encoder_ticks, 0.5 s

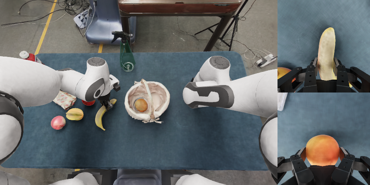R joints -37 16 28 -143 -19 156 46, 465 -303 50, 0 0 -100, -99 -11 0, 68. L joints 20 19 -29 -140 18 140 -25, 403 184 29, -26 8 -96, -68 -73 12, 31. Camera 138 -35 852, 39 4 -92, 2 -100 -3
1627,2226,2363,420,1837,3822,2567,68,2278,2259,1721,451,2249,3636,1769,31

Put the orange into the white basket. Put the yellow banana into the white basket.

1620,2224,2369,416,1847,3825,2556,27,2279,2267,1723,456,2250,3640,1770,0
